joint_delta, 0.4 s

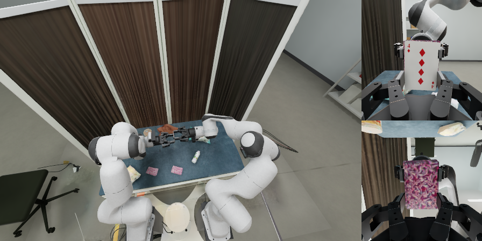R joints -57 43 61 -126 61 115 -6, 495 -5 249, -10 99 0, -99 -10 0, 53. L joints -2 23 4 -133 -94 90 111, 493 19 208, 11 -99 -1, -99 -11 0, 53. Camera -124 -23 1151, 65 -3 -76, -6 -100 -1

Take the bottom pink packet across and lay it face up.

R499498501496504502497522 L502500497503504499498492
